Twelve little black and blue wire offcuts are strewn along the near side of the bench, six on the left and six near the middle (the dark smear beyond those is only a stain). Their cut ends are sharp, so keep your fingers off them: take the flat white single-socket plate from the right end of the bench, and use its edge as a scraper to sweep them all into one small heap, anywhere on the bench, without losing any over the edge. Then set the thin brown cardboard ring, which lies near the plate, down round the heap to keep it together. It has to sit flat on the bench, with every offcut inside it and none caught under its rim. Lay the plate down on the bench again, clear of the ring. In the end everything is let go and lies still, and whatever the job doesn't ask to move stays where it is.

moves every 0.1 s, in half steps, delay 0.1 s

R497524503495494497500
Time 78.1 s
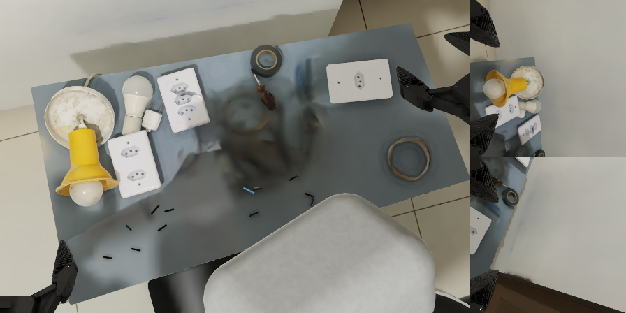C580 R572724337454557568583501555093e598717222 L424725265501555583600498500092e470689141

R493548504489488493500
R488566505486484490500
R486572507484482488500
R488562505486484488500e550486533
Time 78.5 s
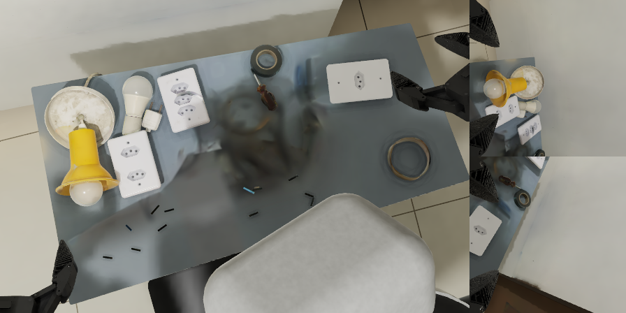C580 R570736339452566558577501563093e604715226 L424725265501555583600498500092e470689141

R488560505485482486500e553482544
R490570506482478483500
R490546506488486489500
R493540504489486487500
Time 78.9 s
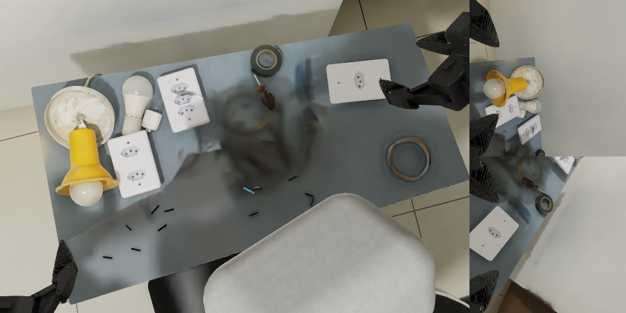C580 R568748340452576545569501572093e614711236 L424725265501555583600498500092e470689141

R493552504484478482500
R492556506483476477500
R492552506485476478500
R493544504485476478500
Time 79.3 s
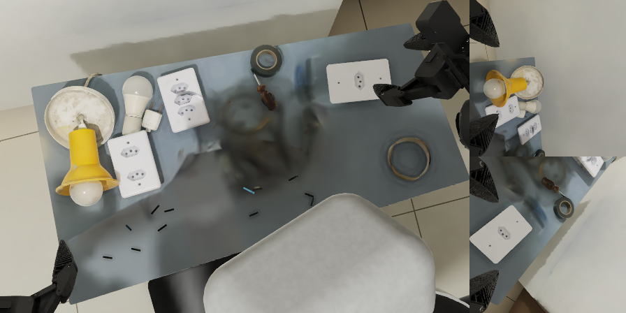C580 R567758340458586528557501582093e619707249 L424725265501555583600498500092e470689141

R497540505485476476500
R495534505487474476500
R495532505488476474500
R497528505490476475500
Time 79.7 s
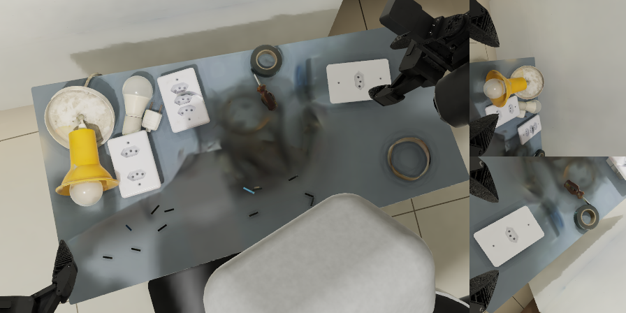C580 R566766341470595513542501591093e621700264 L424725265501555583600498500092e470689141

R497526505492474475500
R501524504492476473500
R499522504493476471500
R499520506495476472500
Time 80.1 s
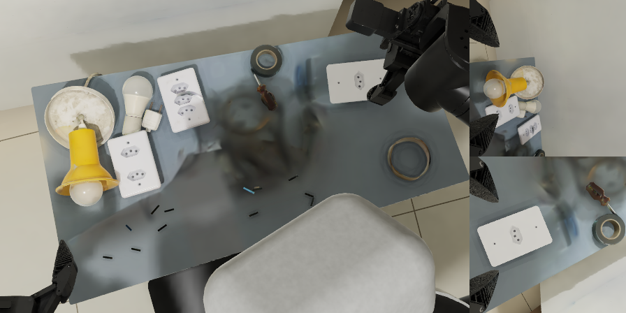C580 R566771341488599503525501597093e618695276 L424725265501555583600498500092e470689141

R499522506495476472500
R497522503497476472500
R495520503498476475500
R498514501498484485500
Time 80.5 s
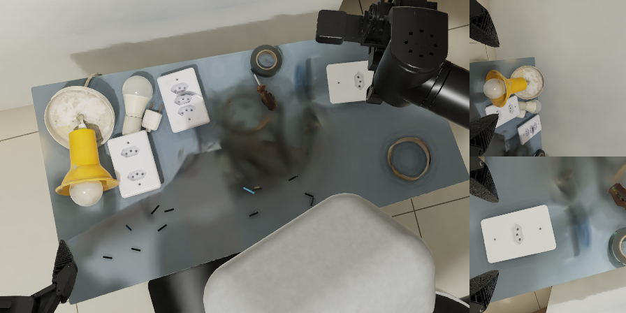C580 R566776342507600500508500600093e612693285 L424725265501555583600498500092e470689141

R500512502499488487500
R501510502500488484500
R496512499499486485500
R498510501500490490500
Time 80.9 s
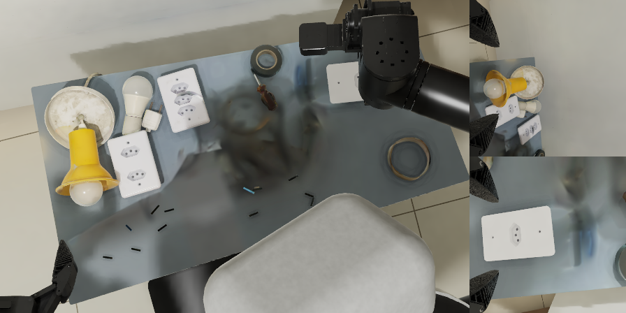C580 R565778342517599500499500600093e607693288 L424725265501555583600498500092e470689141

R501510502501490488500
R500510502499488485500
R498510501499490487500
R500506502501494494500
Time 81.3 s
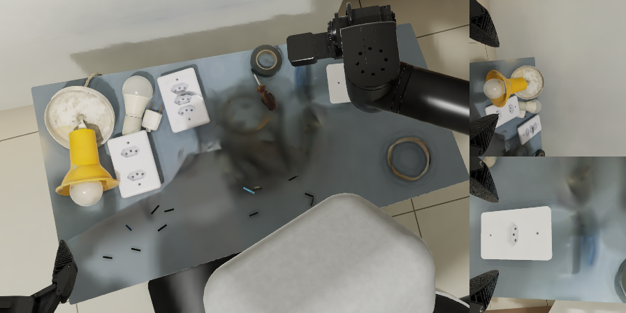C580 R565780343525597502492500600093e604692290 L424725265501555583600498500092e470689141

Re498492508
Re500492508
hold
hold
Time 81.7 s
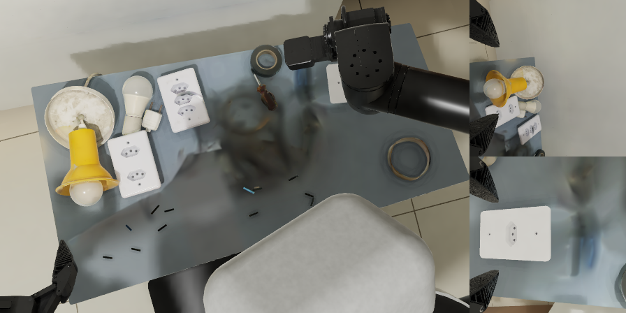C580 R565780343526597503491500600093e602692291 L424725265501555583600498500092e470689141

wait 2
R499506498501500488500
R497512495501500478500
R493520494500498473500
R499520498502500474500
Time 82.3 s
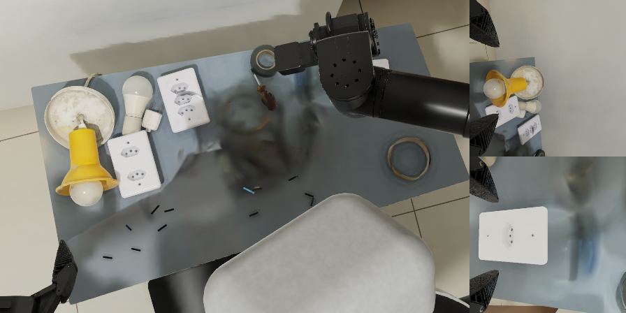C580 R565783342538593503491500600093e596693293 L424725265501555583600498500092e470689141

R500512500502500484500
R500510500500500494500e479494509
R503510503e487494509
R499508504
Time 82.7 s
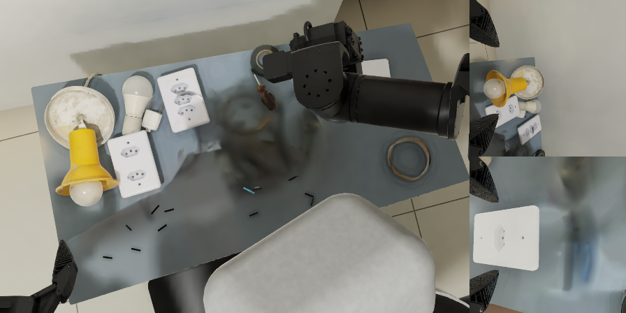C580 R565785342544590503492500600093e589693294 L424725265501555583600498500092e470689141

R500510502
R500512500
R500512498
R500508498
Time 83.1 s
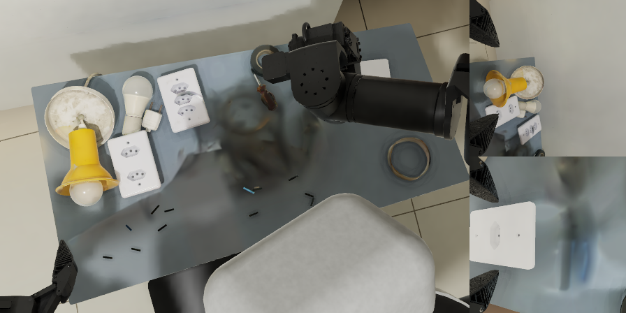C580 R565787342544590504491500600093e588694294 L424725265501555583600498500092e470689141

R499504498500500498467
R499500498500500498467
R500500500500500500473
R500500500500500500481
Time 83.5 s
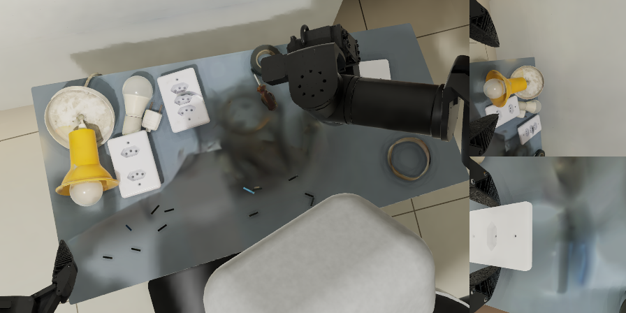C580 R565788342545589504491500600080e588694294 L424725265501555583600498500092e470689141

R500500500500500500481
R500500500500500500481
hold
R498492500499500504490
R497486497500500510490
R494472492498500518490
R489464487497500522490
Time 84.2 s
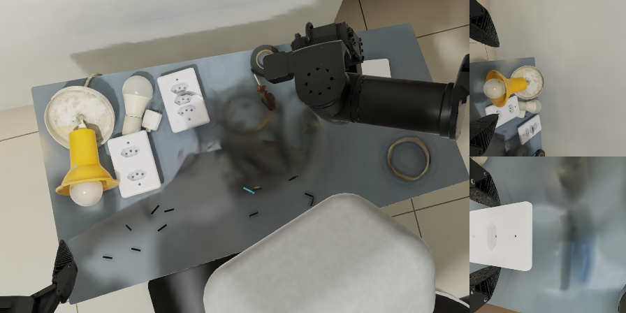C580 R564785341539592503491500600080e593693294 L424725265501555583600498500092e470689141

R477466469498500526490
R466470453497500528490
R463480439498500526490
R462484439498500524490
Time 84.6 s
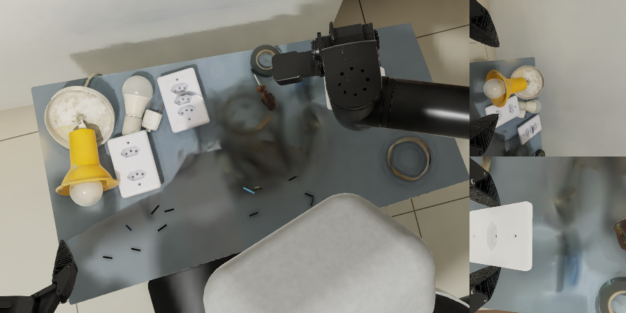C580 R558778333521598502492500600080e604692291 L424725265501555583600498500092e470689141

R465490442497498520490
R466492444497500520490
R463492439497500522490
R470494445498500518490
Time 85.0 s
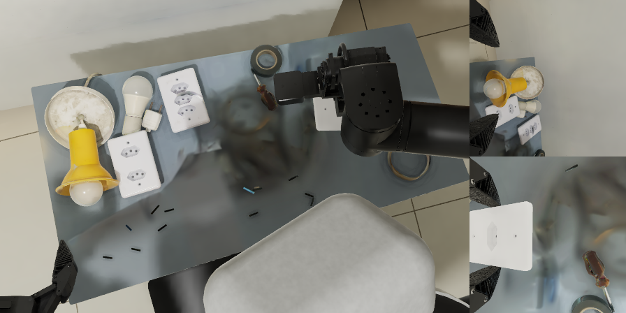C580 R551776321506600500491500600080e610694284 L424725265501555583600498500092e470689141

R470494445497500520490
R465494440498500526490
R480496458498500518490
R485496461496500516490
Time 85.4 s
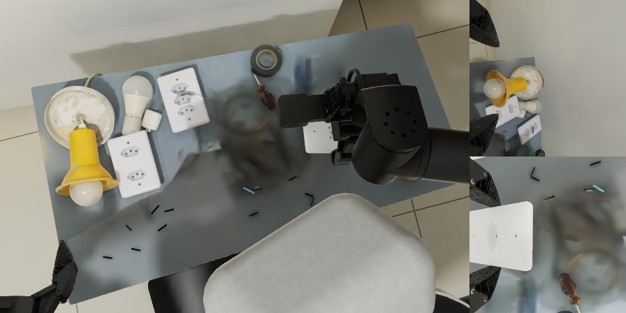C580 R545775310491600498491501600080e616698275 L424725265501555583600498500092e470689141

R477490459499500522490
R478492449495500528490e537520418
R482492454495502528490e536516412
R489496460495504528490
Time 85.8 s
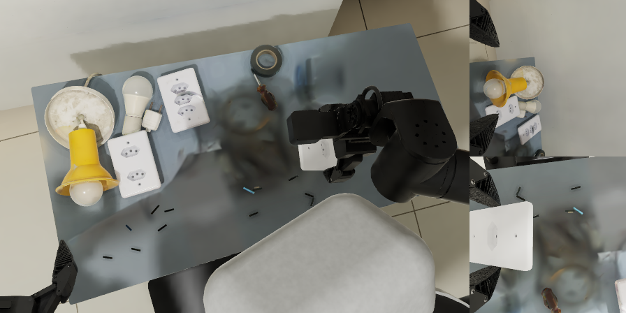C580 R540773302473596497490500599080e622700262 L424725265501555583600498500092e470689141

R489496462497502528490
R498498468498502526490
R499498471495502528490
R504498476497502530490
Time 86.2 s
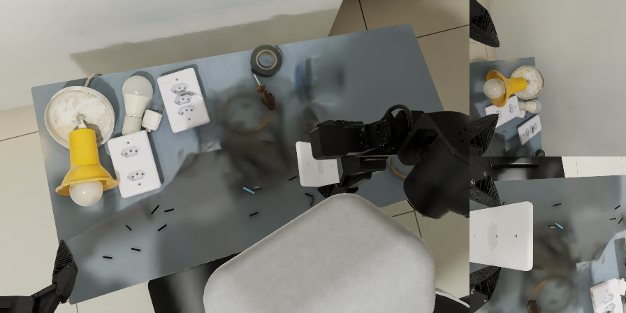C580 R536771295452588495489500599080e629699247 L424725265501555583600498500092e470689141

R508502477497504530490
R514506477494504532490
R512506478493502535490
R515510481494504533490
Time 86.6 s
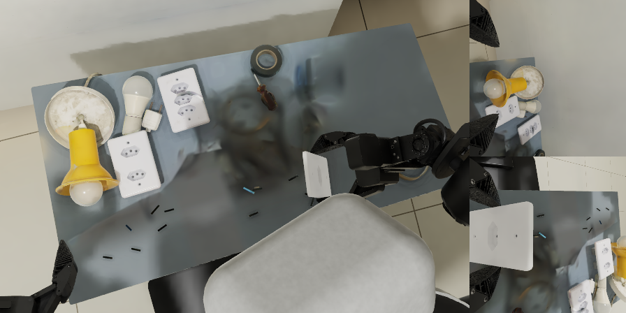C580 R535770290431572492488500599080e634696235 L424725265501555583600498500092e470689141

R515510481496504534490
R513510489497504520490
R512516493495504511490
R502506492498500518490
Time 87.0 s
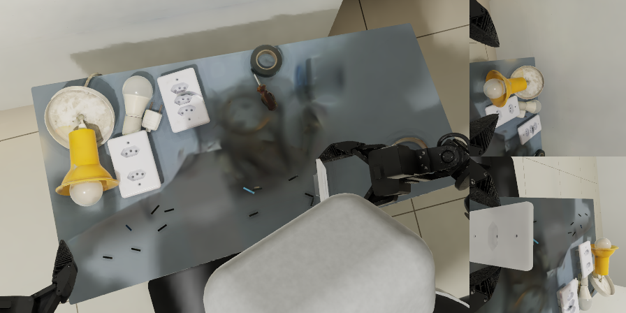C580 R536771287419558492490500599080e633696229 L424725265501555583600498500092e470689141

R506512491498500516490
R503514495498502508490
R500514498
R500510502
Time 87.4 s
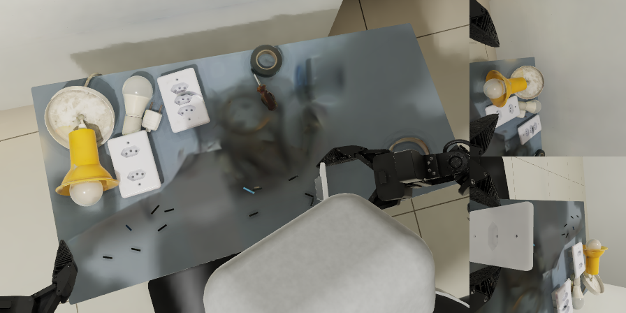C580 R537773286415552492491500600080e631697228 L424725265501555583600498500092e470689141

R501508502
R500506500
R500504500
hold
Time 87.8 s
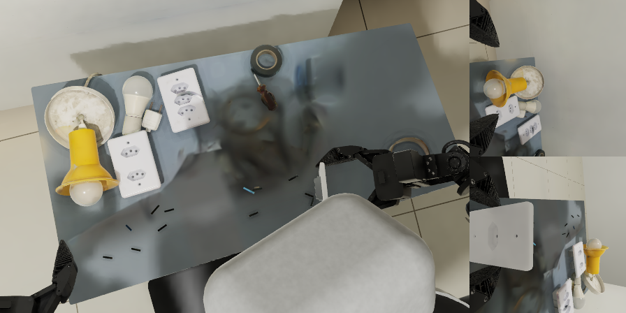C580 R537774286415551492491500600080e631698228 L424725265501555583600498500092e470689141

R500504498
R500504498
R502504499
R502504499
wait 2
R500498500
R498494500
R485494501
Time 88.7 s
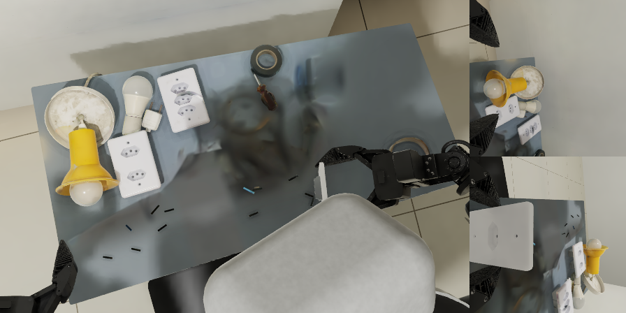C580 R537774286415552492491500600080e630699228 L424725265501555583600498500092e470689141

R475496502
R454496503
R442496502500498500490
R435496496500488500490
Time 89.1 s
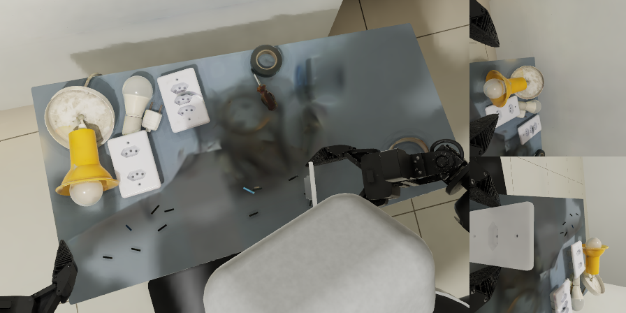C580 R529774286415553491490501600080e628701230 L424725265501555583600498500092e470689141

R435494494501482502490
R436494492501474502490
R439496489501470502490
R438496491501478502490
